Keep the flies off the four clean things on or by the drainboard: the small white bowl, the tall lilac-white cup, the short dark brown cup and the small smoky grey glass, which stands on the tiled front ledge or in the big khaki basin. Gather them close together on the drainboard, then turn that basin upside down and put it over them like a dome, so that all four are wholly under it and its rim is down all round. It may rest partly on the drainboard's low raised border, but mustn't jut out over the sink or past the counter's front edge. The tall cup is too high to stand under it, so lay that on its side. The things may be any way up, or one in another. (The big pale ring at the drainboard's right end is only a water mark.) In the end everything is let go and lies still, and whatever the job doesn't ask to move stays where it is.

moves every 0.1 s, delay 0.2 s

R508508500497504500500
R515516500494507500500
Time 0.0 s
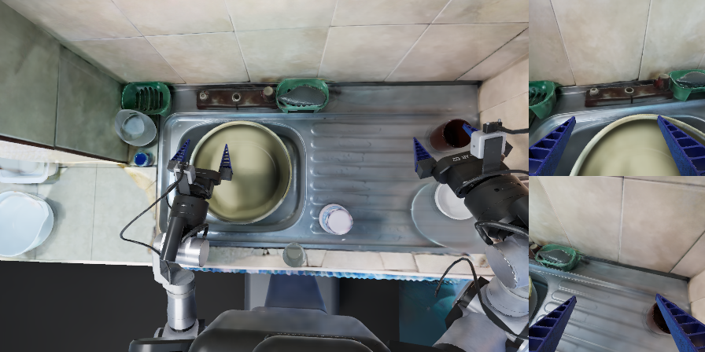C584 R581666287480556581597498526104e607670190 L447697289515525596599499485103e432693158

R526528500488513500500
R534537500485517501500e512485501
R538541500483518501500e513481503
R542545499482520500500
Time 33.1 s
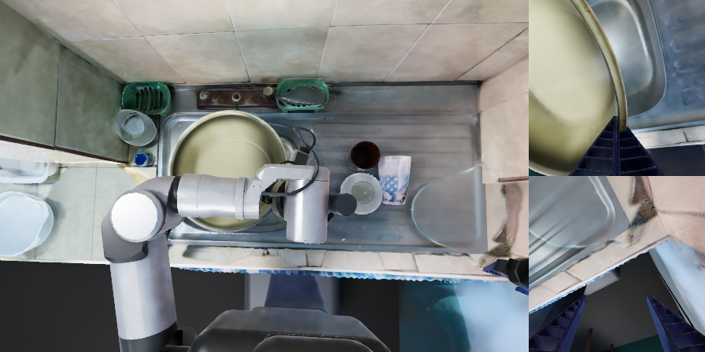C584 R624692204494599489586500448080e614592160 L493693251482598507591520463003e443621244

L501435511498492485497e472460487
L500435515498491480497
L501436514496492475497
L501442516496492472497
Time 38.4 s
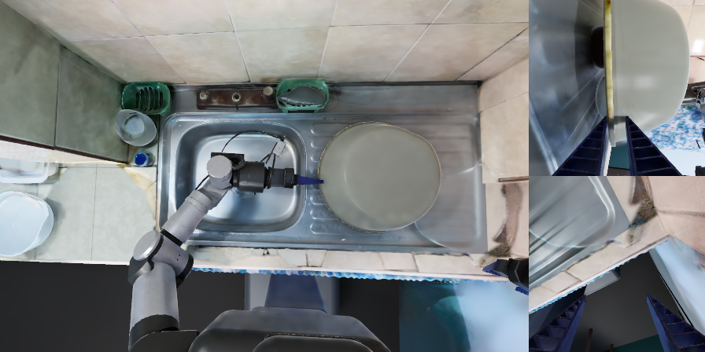C584 R624692204494599489586500448080e614592160 L525718262599514499514401499024e424680215

L497508500500500511500
L498506499500500513500
L499502498501501513500e487488507
L499501497501501513500e490487508
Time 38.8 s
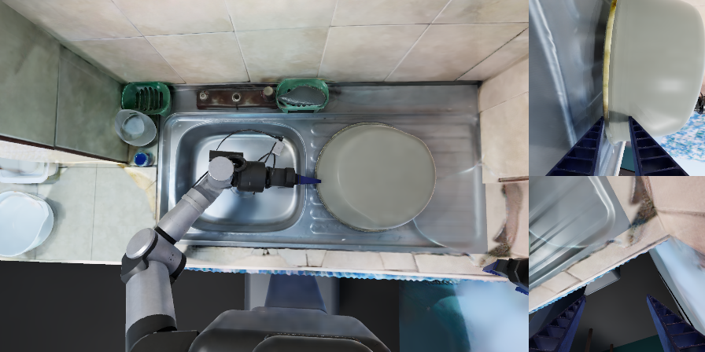C584 R624692204494599489586500448080e614592160 L524723263595530500530405500032e421677217

L499498500501500506500
L500499499
L500502499
L500502499
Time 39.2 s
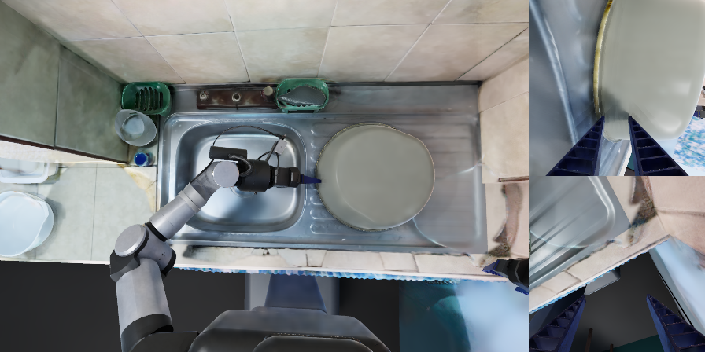C584 R624692204494599489586500448080e614592160 L524723263591540499540409499031e418673219

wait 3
L489497499
L479492500
L467478502500500501530
L461467501501501500530
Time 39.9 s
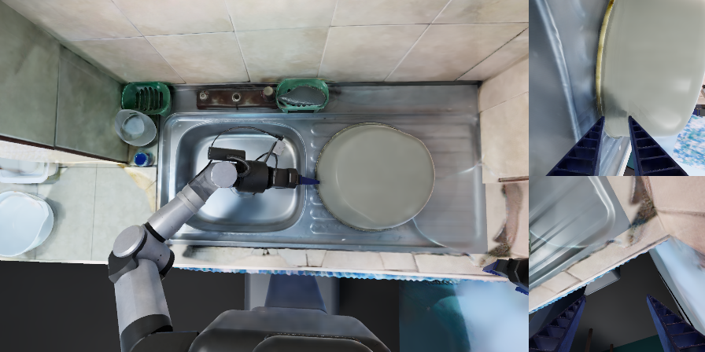C584 R624692204494599489586500448080e614592160 L519722262591541499541409499031e414671218

L462461501501500500519
L467460499
L476467500
L483478500e489492494
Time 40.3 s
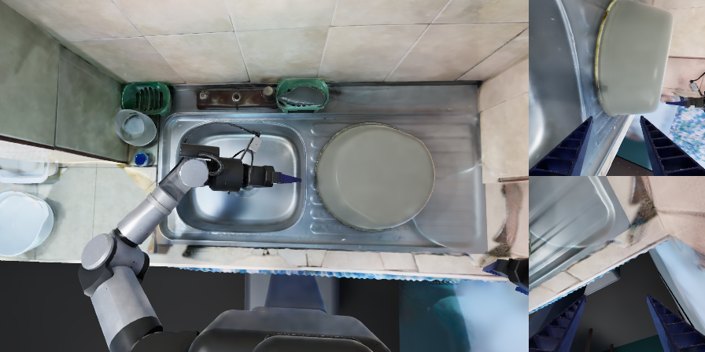C584 R624692204494599489586500448080e614592160 L504707262591541499541409500061e403664215

L492489499e496499496
L498496500
hold
hold
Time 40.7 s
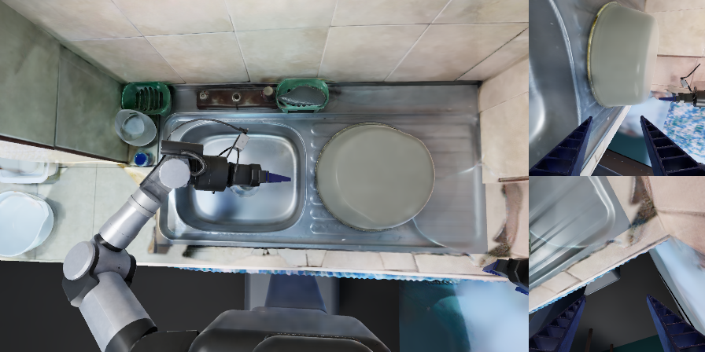C584 R624692204494599489586500448080e614592160 L500702263591541499541409499061e398661213

hold
hold
hold
hold
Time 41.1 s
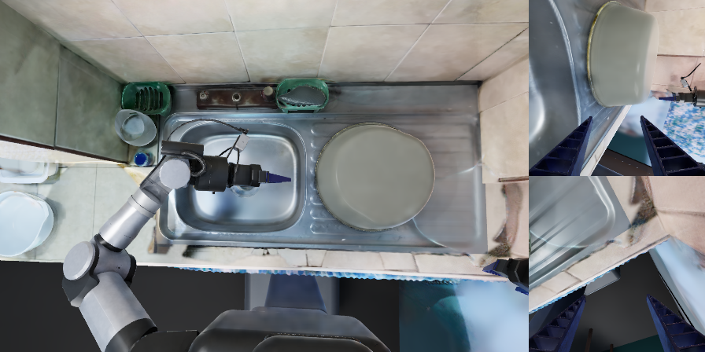C584 R624692204494599489586500448080e614592160 L500702262591541499541409499061e398661213

hold
hold
hold
hold
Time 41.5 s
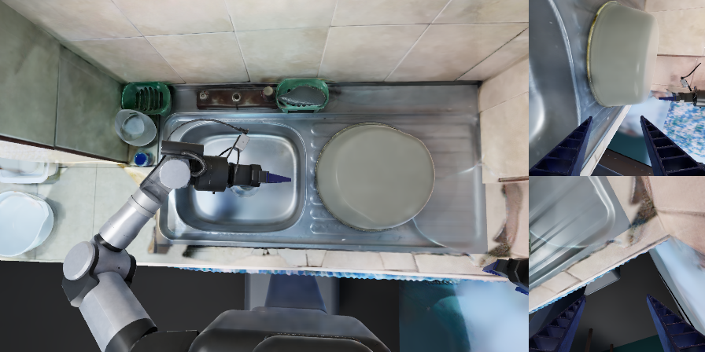C584 R624692204494599489586500448080e614592160 L500702262591541499541409499061e398661213

hold
hold
hold
hold
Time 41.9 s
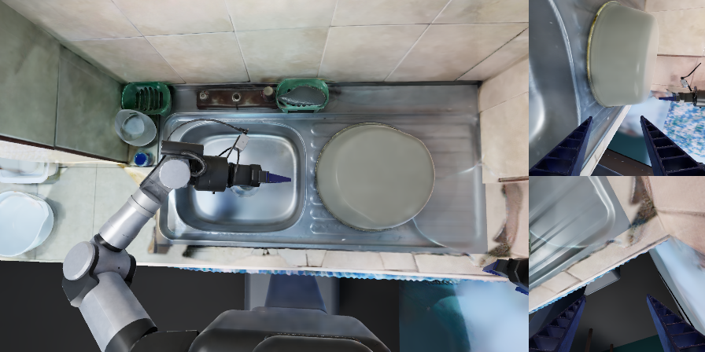C584 R624692204494599489586500448080e614592160 L500702262591541499541409499061e398661213

done
